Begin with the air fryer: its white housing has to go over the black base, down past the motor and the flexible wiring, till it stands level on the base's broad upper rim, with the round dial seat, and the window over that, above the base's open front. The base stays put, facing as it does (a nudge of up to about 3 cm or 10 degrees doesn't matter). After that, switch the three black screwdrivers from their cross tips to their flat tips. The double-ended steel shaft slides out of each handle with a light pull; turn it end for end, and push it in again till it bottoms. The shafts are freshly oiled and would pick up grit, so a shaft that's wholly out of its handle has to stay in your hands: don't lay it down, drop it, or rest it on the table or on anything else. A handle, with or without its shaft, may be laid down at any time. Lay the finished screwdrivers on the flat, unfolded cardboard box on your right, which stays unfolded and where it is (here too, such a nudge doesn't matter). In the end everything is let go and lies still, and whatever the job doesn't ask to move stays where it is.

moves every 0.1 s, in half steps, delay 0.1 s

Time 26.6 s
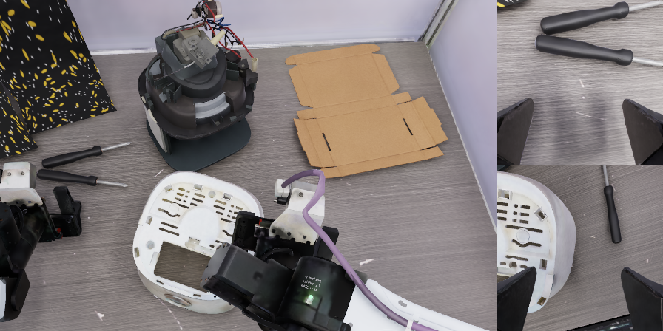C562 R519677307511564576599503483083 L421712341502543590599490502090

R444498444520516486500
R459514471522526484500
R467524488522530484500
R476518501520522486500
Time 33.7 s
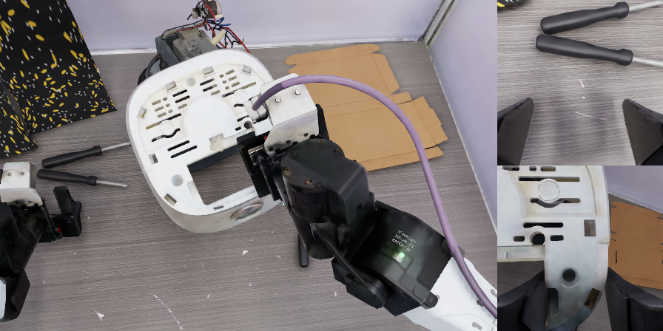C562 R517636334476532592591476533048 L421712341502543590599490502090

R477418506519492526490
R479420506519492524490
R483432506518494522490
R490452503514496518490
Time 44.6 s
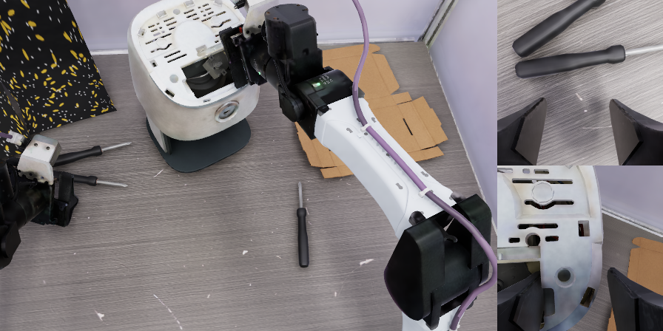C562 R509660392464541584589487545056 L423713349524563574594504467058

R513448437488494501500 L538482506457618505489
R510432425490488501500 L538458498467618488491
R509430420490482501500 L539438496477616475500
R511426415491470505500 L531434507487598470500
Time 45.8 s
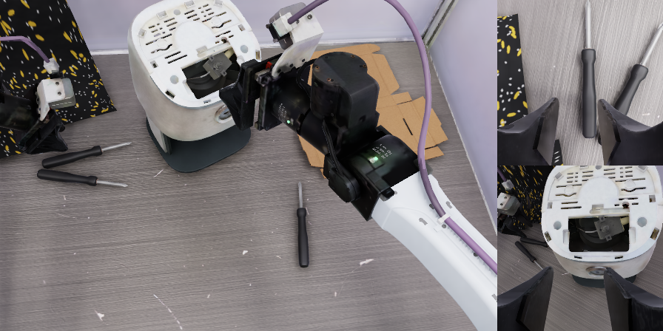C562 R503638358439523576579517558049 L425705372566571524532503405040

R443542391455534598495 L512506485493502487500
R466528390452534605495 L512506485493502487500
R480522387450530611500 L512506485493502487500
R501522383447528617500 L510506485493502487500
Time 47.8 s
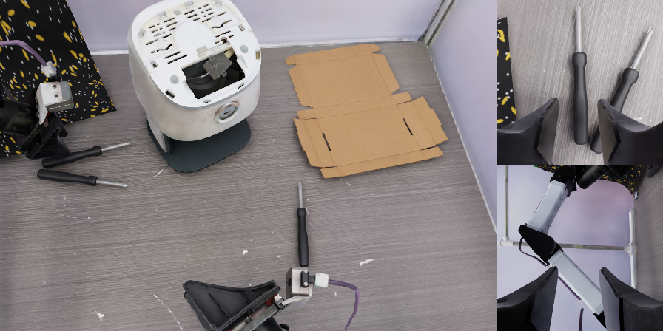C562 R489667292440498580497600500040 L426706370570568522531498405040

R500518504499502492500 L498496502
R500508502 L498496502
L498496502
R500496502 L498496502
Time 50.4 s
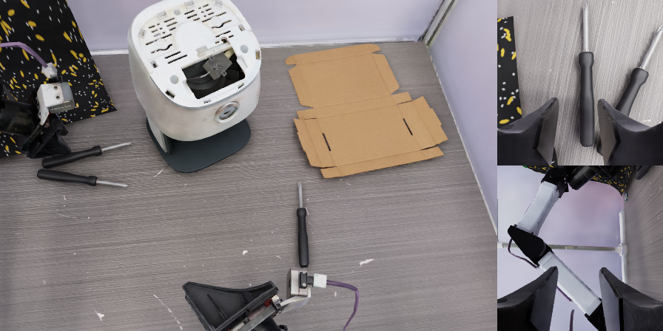C562 R489670293441501580501600499040 L426708372569568525532502405040

L503568492498498498500
L503564488494498497500
L503556488492498497500
L505550487490498497500
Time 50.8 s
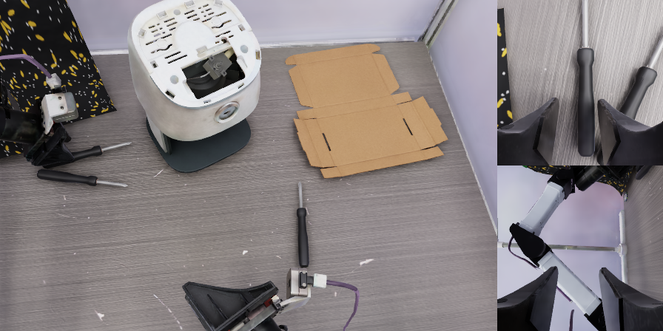C562 R489670293441501580501600499040 L426713371569567526532503405040

L506548485488498497500
L506548483488498497460
L506548483488498497460
L506548483488498497474
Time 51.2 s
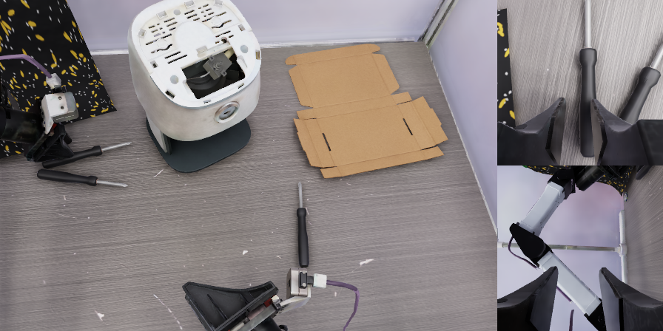C562 R489670293441501580501600499040 L426713372569567527532504406013

L504546482488498497500
L504542484488498497500
L504540480488498497500
L507518471482498496500
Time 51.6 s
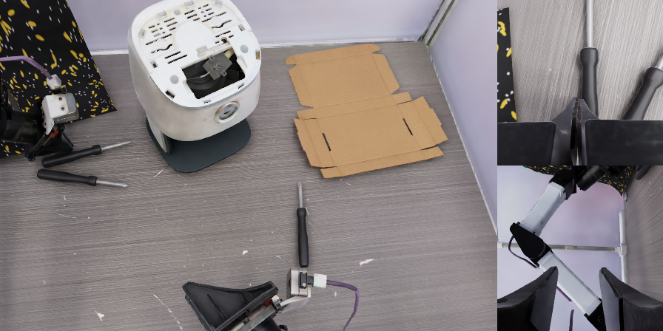C562 R489670293441501580501600499040 L425714373569567528533506406000

L511496459476498495500
L510456461478496496500
L508412479490494499500
L524386460502488500500
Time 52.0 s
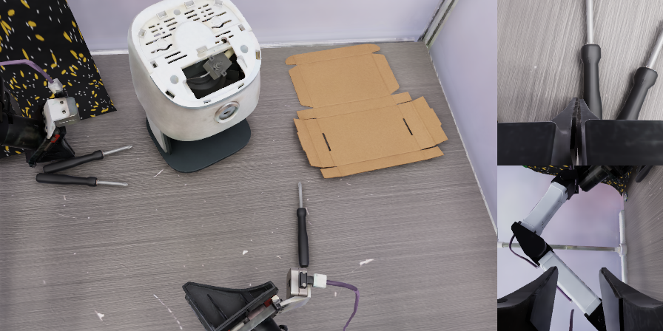C562 R489670293441501580501600499040 L426716369570568523534497406000

L540362444512484503500
L563354404514480504500
L574358389516480504500
L573380383514476504500
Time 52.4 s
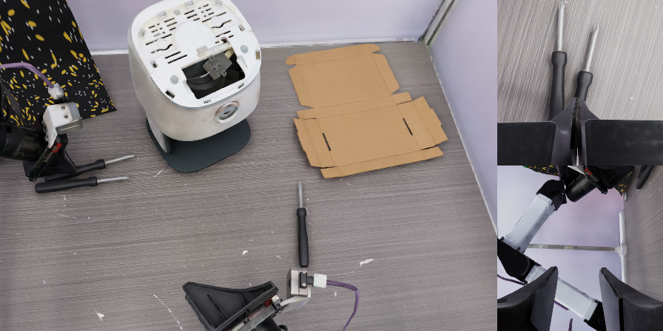C562 R489670293441501580501600499040 L431707356569569523540491409000

L570400377508474503500
L566412376506472505500
L564414374504470504500
L562416376506468505500
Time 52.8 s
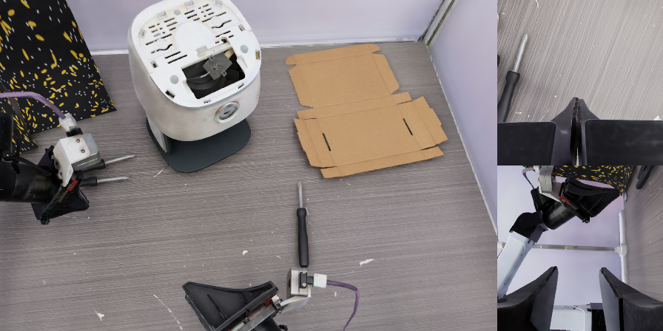C562 R489670293441501580501600499040 L445692329564571529549491413000

L558420376504464504500
L555424383506464505500
L551430387506466505500
R487498509500496500500 L544440406506472503500
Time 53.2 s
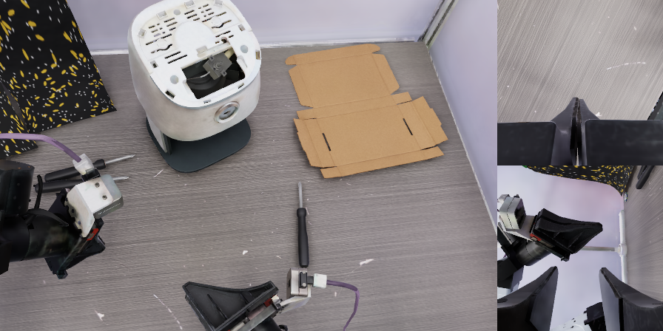C562 R489670293441501580501600499040 L457680308560571537556496417000

R474496517500494502500 L536448423508478501500
R462498532500494502500 L525462452508486499500
R453494539500494502500 L521464472510494497500
R462490536500496504500 L509468495511494495500
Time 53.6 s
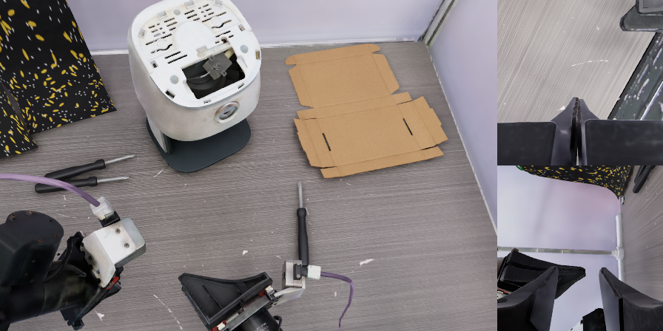C562 R488671296441502581503600499040 L465674293559571538557497418000

R472486531499500506500 L503470508513494495500
R482488514 L501470512513494495500
R487490505 L502468514513496493500
R492490499 L503468512513498493500
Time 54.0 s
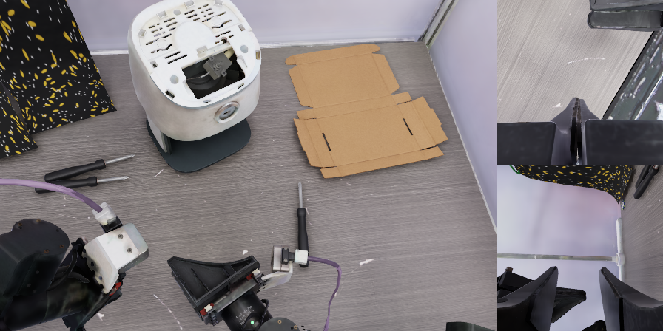C562 R483672302442503581503600499040 L466674291557572539559497419000

R494488499 L504468515515498494500
R494488499 L504468515513498493500
R494488499 L505472513513498495500
R494490499 L507476513509500495500
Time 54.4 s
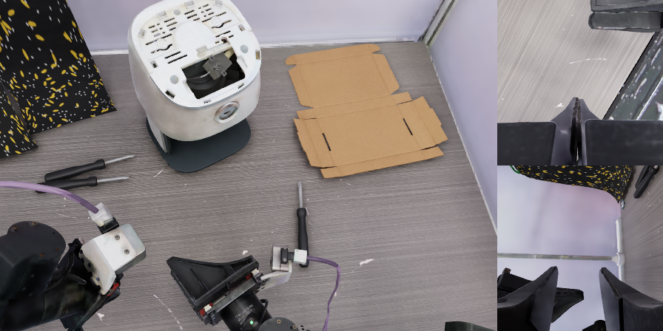C562 R483672302441503581503600499040 L465673291557572540559498419000

R496492500 L507480511507500495500
R498496500 L505488507504500496500
L504494502
hold
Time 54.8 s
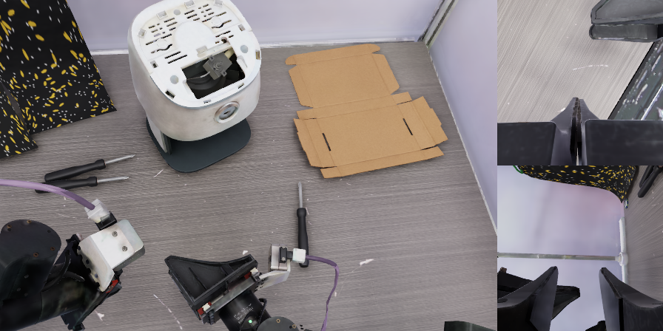C562 R483671302441502581502600499040 L466670293558569543560500420000

hold
hold
hold
L503502512504516498514
L504504523508530497506
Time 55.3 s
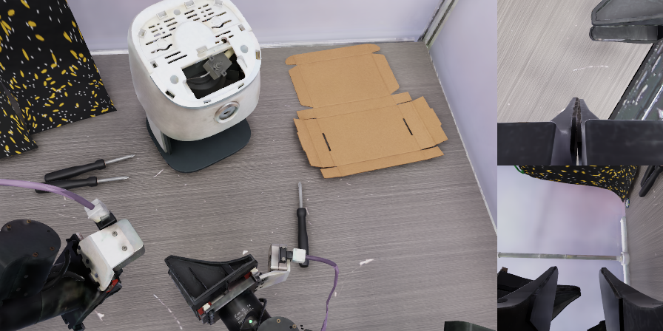C562 R482670302441502581501600498040 L466670293559568543559500420000

L483518567511536495507
L465534601513540495500
L446552625510536499507
L442560630508538499506
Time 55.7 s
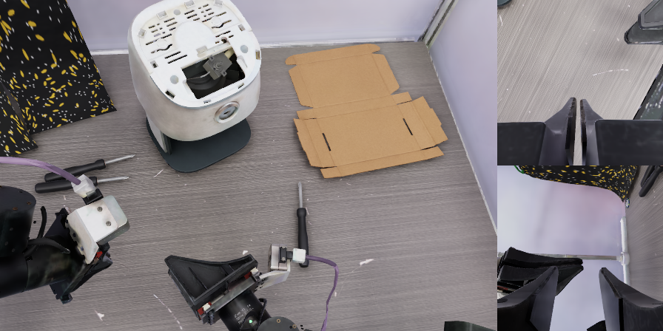C562 R482670302441502581501600498040 L461671302561566544556503417005

L442554626508538497509
L440546626509536495505
L440544624509534493509
L443552619503532492506
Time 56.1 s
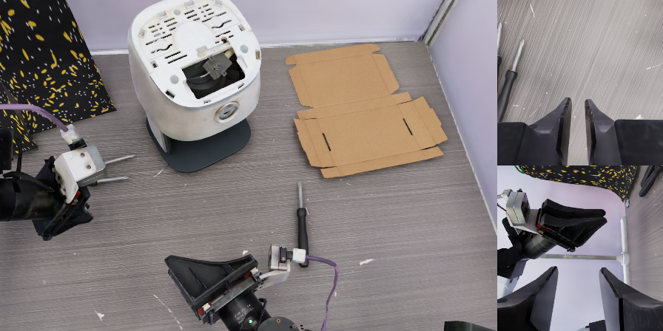C562 R482670302441502581501600498040 L447684328562570536549501413016

L442556612497530492509
L442558606493528491505
L447554599495524491507
L452554591495520489500
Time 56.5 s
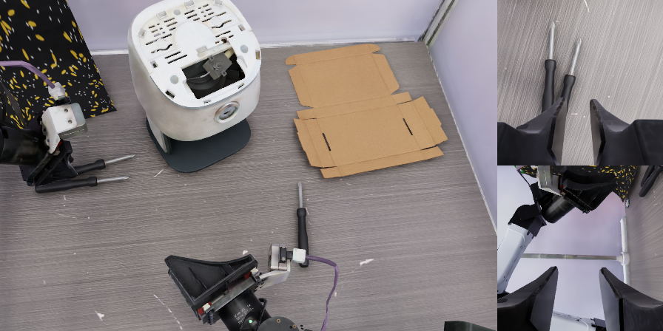C562 R482670302441502581501600498040 L434693353564570532541504409025

L472560553495516489500
L489566525495510487500
L508562483489508487500
L517548472487506487500
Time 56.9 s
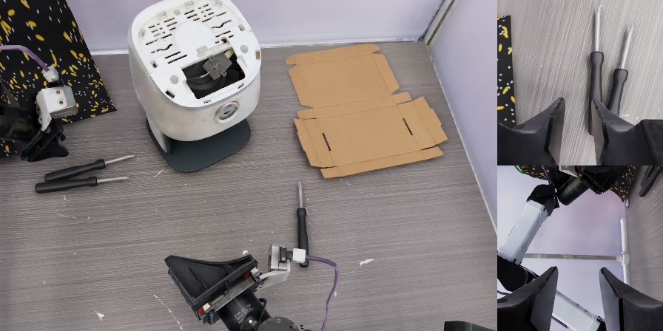C562 R482670302441502581501600498040 L427701366564571530537506407028

L518536466487504487500
L518532464486504484500
L518530464486504484500
L518526466486504484500
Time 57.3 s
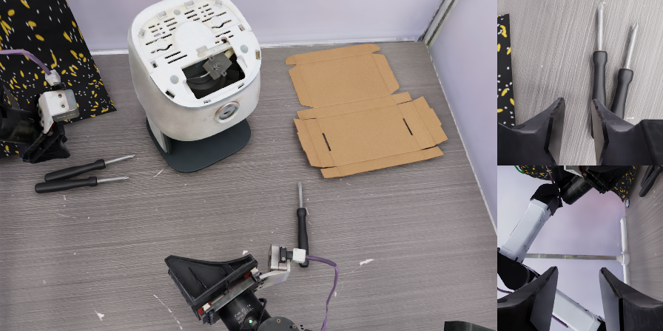C562 R482670302441502581501600498040 L427704367564570530536507407028

L518526466485504486500
L516526464485504486500
L514524467487504489500
L511516473489502491500
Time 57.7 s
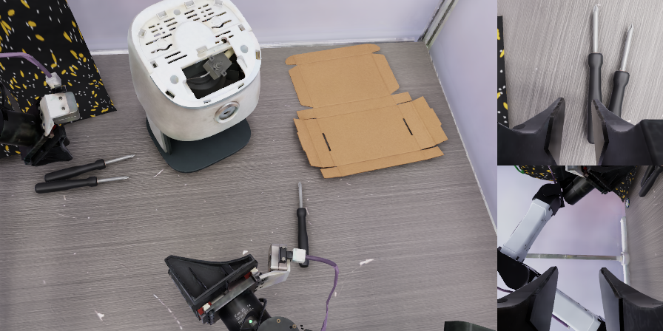C562 R482670302441502581501600498040 L428706365567569528535504407028

L506504485492502495500
L503498492
L500496496
L500496502
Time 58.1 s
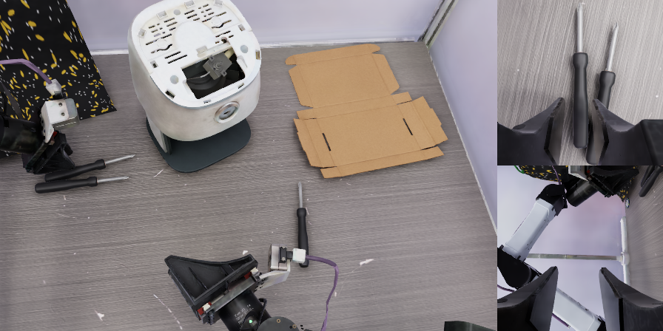C562 R482670302441502581501600498040 L429708362570568524534498406028

L498496504
L497496506
L497496506
L497496506
L497496506
L497496506
L497496506
L497496506
L498498504
